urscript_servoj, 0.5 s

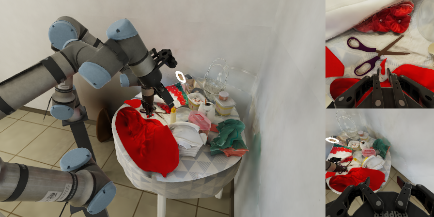R joints -71 -53 -112 -78 82 15, 370 -358 410, 47 2 -88, 3 -100 -1, 87. L joints -103 -107 -119 -45 90 -28, 452 64 21, -1 0 -100, 25 -97 0, 28. Camera 95 -903 820, 35 73 -59, 90 -43 0
servoj([-1.2404, -0.9239, -1.9568, -1.3627, 1.4372, 0.2654]) # right
rq_move(1) # right
servoj([-1.7916, -1.8599, -2.0720, -0.7877, 1.5698, -0.4862]) # left
rq_move(175) # left

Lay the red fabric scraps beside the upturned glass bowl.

servoj([-1.7914, -1.8732, -2.0771, -0.7695, 1.5698, -0.4863]) # left
rq_move(173) # left
